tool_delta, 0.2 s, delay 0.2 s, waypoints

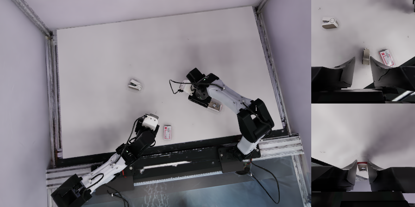R 250 1127 243, 3 100 -3, 41 2 91, 32. L -27 1099 128, 30 56 77, 92 4 -39, 44. Camera 1163, 0 98 20, 100 0 0

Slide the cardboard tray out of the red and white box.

R456527503498503455495 L513512500492507501497
